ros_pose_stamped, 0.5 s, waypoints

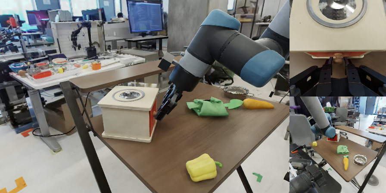R 684 196 61, 41 28 -87, 56 -83 0, 21. Camera 354 556 322, 69 -61 -39, -68 -73 -4
pose: {position: {x: 0.6839, y: 0.1955, z: 0.0607}, orientation: {x: -0.923, y: -0.285, z: -0.248, w: 0.074}}
gripper: {position: 0.0214}

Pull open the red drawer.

pose: {position: {x: 0.6439, y: 0.1686, z: 0.0598}, orientation: {x: -0.923, y: -0.285, z: -0.248, w: 0.074}}
gripper: {position: 0.0000}
